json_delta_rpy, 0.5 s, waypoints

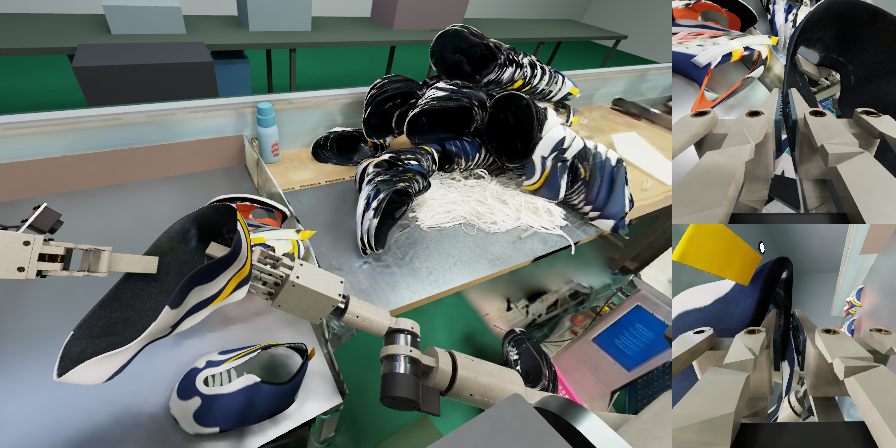R 491 -32 272, 52 77 36, 19 31 -93, 9. L 480 56 304, 12 -79 -60, -69 -50 53, 4. Base. Head -26 45. Camera 164 -25 632, 63 -37 -69, -43 -90 9

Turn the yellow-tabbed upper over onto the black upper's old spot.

{"right": {"position": {"x": 2.6, "y": -1.4, "z": 2.4}, "rotation": {"roll": 0.3, "pitch": -4.4, "yaw": -1.3}, "grip": 0.00}, "left": {"position": {"x": 2.3, "y": -1.6, "z": 3.2}, "rotation": {"roll": 0.4, "pitch": -4.8, "yaw": -1.2}, "grip": 0.00}, "base": {"forward": -0.1, "left": 0.0, "turn_left": 0.0}, "head": {"pan": 0.1, "tilt": -0.1}}
